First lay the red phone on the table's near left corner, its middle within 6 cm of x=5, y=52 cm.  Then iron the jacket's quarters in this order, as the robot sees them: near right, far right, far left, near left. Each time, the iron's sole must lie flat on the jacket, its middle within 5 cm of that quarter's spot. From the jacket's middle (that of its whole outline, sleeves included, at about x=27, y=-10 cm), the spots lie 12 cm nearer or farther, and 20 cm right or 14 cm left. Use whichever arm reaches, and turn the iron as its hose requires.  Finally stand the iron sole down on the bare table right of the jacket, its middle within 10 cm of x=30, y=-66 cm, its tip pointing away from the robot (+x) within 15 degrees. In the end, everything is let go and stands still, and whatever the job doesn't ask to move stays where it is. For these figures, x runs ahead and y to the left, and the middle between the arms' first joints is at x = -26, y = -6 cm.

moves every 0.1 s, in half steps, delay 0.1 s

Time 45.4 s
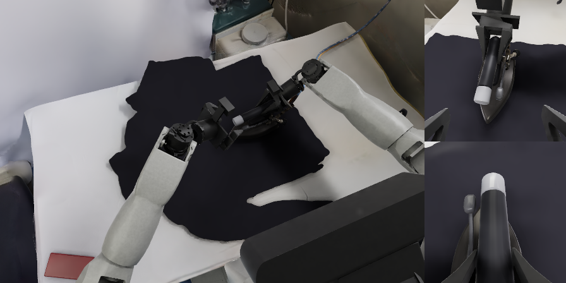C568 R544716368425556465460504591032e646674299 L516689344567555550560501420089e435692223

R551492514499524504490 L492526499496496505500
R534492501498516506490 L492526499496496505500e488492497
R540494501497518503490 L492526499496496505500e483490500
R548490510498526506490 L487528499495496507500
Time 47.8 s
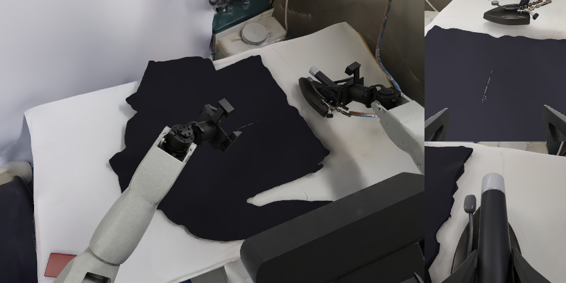C568 R613720397453558566583505555032e669675259 L515692344565558550561500421089e426685225

R543476528509518504490 L503504497
R538474528511518504490 L503502497e481482505
R536492527513512501490 Le477478508
R527500528513506501490 L495496502
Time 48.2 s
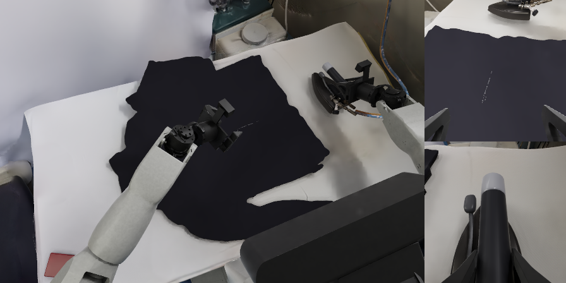C568 R624721401464559572591504541032e667678257 L516693343565558549561499421089e425684225

R519500527512502503490 L494496504
R503488520513498501490 L503502497
R491488516513496501490 L506504496
R487496512513494501490 Le482480508
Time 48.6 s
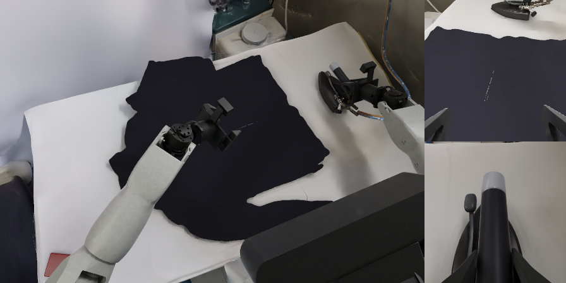C568 R630726404468559575593505536032e665680257 L515692344564558550561500421089e423682226

R486502509511492500490 Le477478508
R487498506509492499490 L492496503
R486502503508494497490 L493496506
R487508501506494496490 L505502498
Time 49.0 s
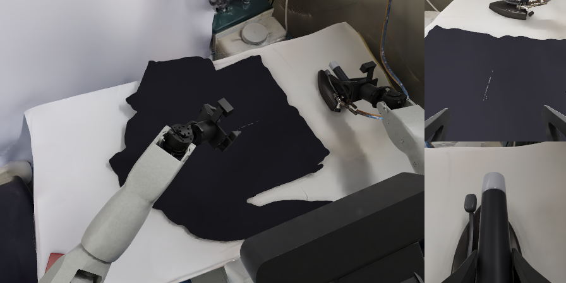C568 R630726405467556576593505536032e664680258 L514691344565558550561500421089e421680227

R486514499505494498490 L506504496
R486514497505494498490 Le483482506
R488518493503494497490 Le480478507
R487524490503494497490 L495496502
